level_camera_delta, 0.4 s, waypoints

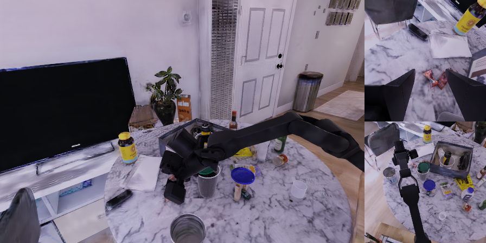R -70 441 466, -61 71 34, 21 -26 94, 52. Camera 582, -2 43 90, 100 5 0

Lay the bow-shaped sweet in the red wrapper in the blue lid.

R488538536509503494501
